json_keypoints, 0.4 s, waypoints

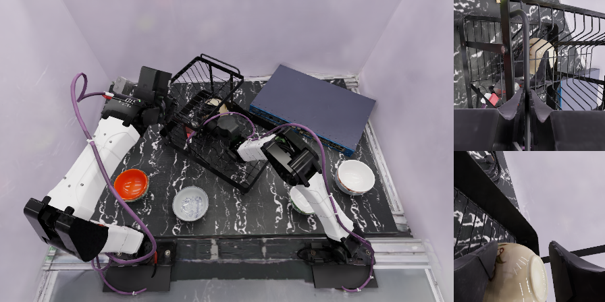R 500 144 99, 67 74 -2, 34 -28 90, 57. L 363 211 280, 73 21 -65, 67 -46 59, 6. Camera -126 25 850, 51 2 -86, 0 -100 -2
{"right": {"points": [420.0, 54.4, 101.3, 487.1, 154.5, 64.4, 513.3, 132.7, 133.7]}, "left": {"points": [275.9, 185.7, 358.8, 371.5, 205.5, 287.9, 354.4, 217.3, 272.8]}}

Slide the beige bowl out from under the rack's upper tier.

{"right": {"points": [431.4, 61.0, 87.3, 497.7, 160.3, 46.9, 526.3, 139.0, 115.7]}, "left": {"points": [274.0, 187.9, 344.1, 360.9, 211.6, 264.2, 346.5, 221.0, 253.8]}}
